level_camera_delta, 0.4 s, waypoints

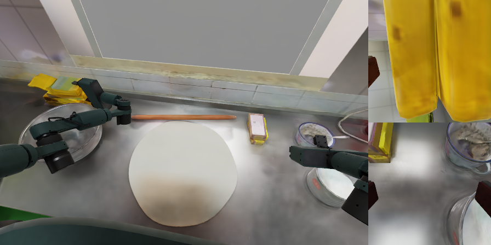R 395 501 292, 18 76 62, 98 -11 -16, 82. L -497 543 647, -88 15 44, 14 99 -7, 86. Base. Head 10 50. Camera 648, -1 77 64, 100 1 0

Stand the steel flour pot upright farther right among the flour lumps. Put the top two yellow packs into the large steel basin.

R432502583495500509504 L487499505500500500444 E499500
